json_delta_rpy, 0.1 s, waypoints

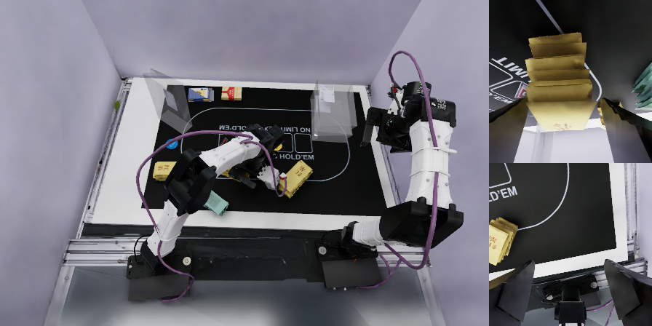R 254 -389 252, 39 -12 -91, -31 -95 -1, 86. L 304 29 74, 12 14 -98, -82 57 -2, 86. Camera -147 67 933, 48 -6 -88, -8 -100 2

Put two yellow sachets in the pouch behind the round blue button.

{"right": {"rotation": {"roll": -0.3, "pitch": 0.2, "yaw": -0.2}}, "left": {"position": {"x": 2.6, "y": 1.2, "z": 0.9}, "rotation": {"roll": 0.1, "pitch": -1.2, "yaw": -1.3}}}
